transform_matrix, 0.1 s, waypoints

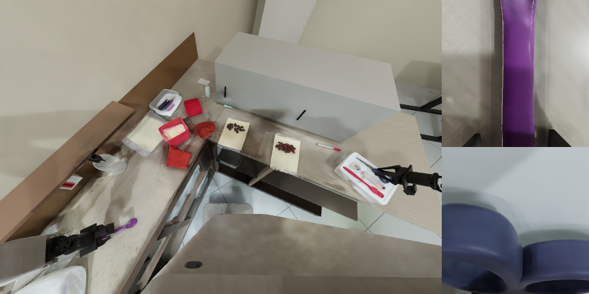R 334 -784 75, 46 38 -80, -64 77 0, 33. L 29 625 12, 3 -6 -100, -90 -43 0, 40. Base. Camera 161 63 741, 43 1 -90, 1 -100 -1
right matrix: -0.621 -0.637 0.458 0.334 -0.512 0.771 0.379 -0.784 -0.594 0.001 -0.805 0.075; gripper: 0.033
left matrix: 0.431 -0.902 0.026 0.029 -0.900 -0.431 -0.057 0.625 0.063 0.001 -0.998 0.012; gripper: 0.040
base: 0.000 0.000 0.000

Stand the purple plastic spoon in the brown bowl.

right matrix: -0.622 -0.636 0.457 0.334 -0.507 0.772 0.384 -0.784 -0.597 0.007 -0.802 0.075; gripper: 0.000
left matrix: 0.430 -0.902 0.025 0.029 -0.901 -0.431 -0.056 0.625 0.062 0.002 -0.998 0.012; gripper: 0.000
base: 0.000 0.000 -0.001
